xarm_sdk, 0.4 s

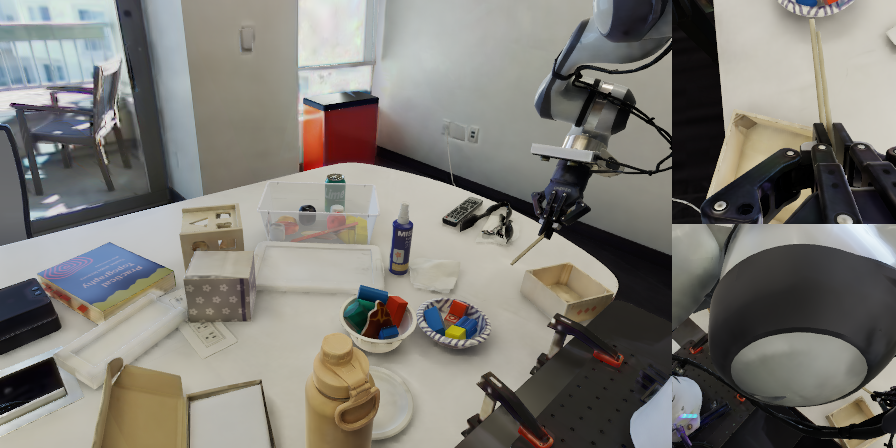R 379 -408 165, -7 56 -82, 98 -11 -17, 9. Camera 40 528 644, 66 -59 -48, -66 -75 3
arm.set_servo_cartesian([379.0, -407.7, 164.7, -168.7, -32.8, 77.2])
arm.set_gripper_position(89)

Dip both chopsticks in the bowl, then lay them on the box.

arm.set_servo_cartesian([317.3, -432.2, 138.6, -178.9, -48.9, 87.0])
arm.set_gripper_position(0)
